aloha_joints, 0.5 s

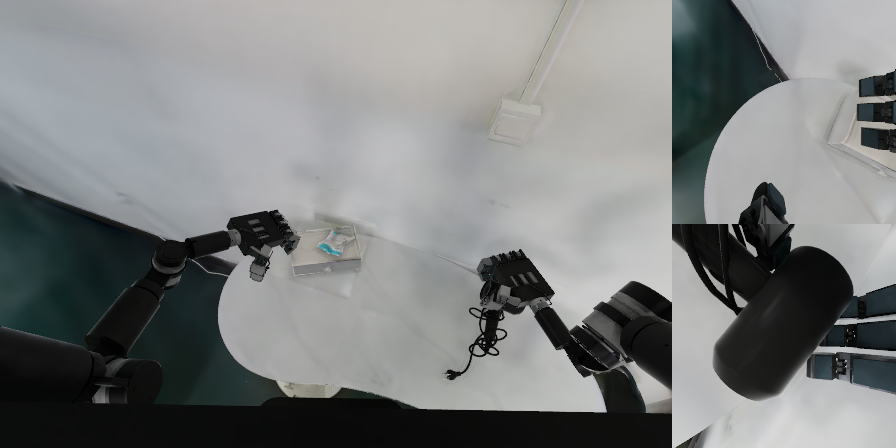R joints 134 -63 -131 43 15 -84 33, 531 -486 93, -2 0 -100, -90 44 1, 34, tips -111 -49 141, -122 -126 124, -88 -134 128, -52 -136 121. L joints -98 -91 75 -69 127 -39 -86, 559 209 187, -16 40 -90, 97 -13 -23, 114, tips -111 42 144, -161 173 125, -135 195 128, -108 214 120. Torso joints 230. Base. Camera 42 0 996, 64 0 -77, 1 -100 2
[-1.715, -1.583, 1.306, -1.207, 2.217, -0.687, -1.505, 1.00, -0.111, 0.042, 0.144, -0.161, 0.173, 0.125, -0.135, 0.195, 0.128, -0.108, 0.214, 0.120, 2.342, -1.097, -2.294, 0.742, 0.268, -1.470, 0.581, 0.30, -0.111, -0.049, 0.141, -0.122, -0.126, 0.124, -0.088, -0.134, 0.128, -0.052, -0.136, 0.121, 0.230, 0.000, 0.000, 0.000]

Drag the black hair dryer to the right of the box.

[-1.715, -1.583, 1.306, -1.207, 2.217, -0.687, -1.505, 1.00, -0.111, 0.042, 0.144, -0.160, 0.173, 0.125, -0.135, 0.195, 0.128, -0.108, 0.214, 0.120, 2.365, -1.138, -2.288, 0.753, 0.269, -1.446, 0.547, 0.28, -0.111, -0.049, 0.141, -0.122, -0.126, 0.124, -0.088, -0.135, 0.128, -0.052, -0.136, 0.120, 0.230, 0.000, 0.000, 0.000]
